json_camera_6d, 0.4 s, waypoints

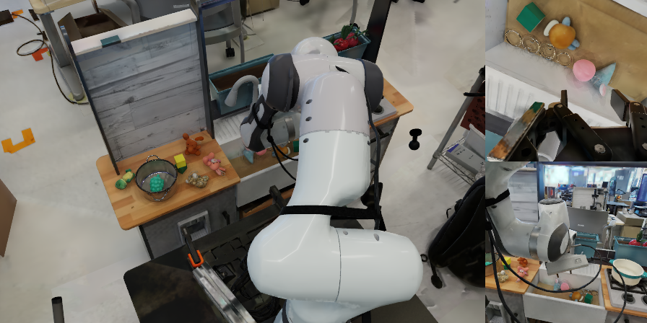R 75 -92 1464, -5 32 94, -64 72 -28, 54. Camera 1140, 0 -61 -79
{"arm": {"position": [0.075, -0.092, 1.464], "rotation": [0.767, 0.617, -0.174, -0.639, 0.717, -0.278], "gripper": 0.054}}

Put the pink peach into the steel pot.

{"arm": {"position": [0.067, -0.050, 1.557], "rotation": [0.793, 0.592, -0.141, -0.604, 0.738, -0.299], "gripper": 0.053}}
